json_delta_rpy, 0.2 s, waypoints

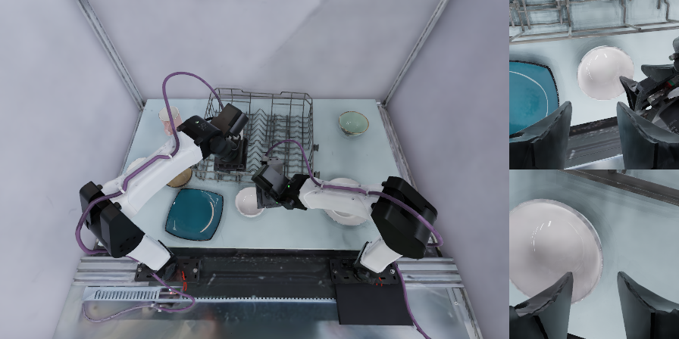R 223 -6 65, 48 26 -84, 20 -96 -19, 42. L 265 85 205, 37 -19 -91, -15 -98 14, 42. Camera -119 12 855, 51 2 -86, 1 -100 -2

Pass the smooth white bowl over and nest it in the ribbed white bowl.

{"right": {"position": {"x": 15.1, "y": 4.6, "z": -14.9}, "rotation": {"roll": 0.7, "pitch": -0.6, "yaw": -1.1}, "grip": 0.51}, "left": {"position": {"x": -0.3, "y": -0.3, "z": 0.2}, "rotation": {"roll": 0.1, "pitch": -0.1, "yaw": 0.0}}}
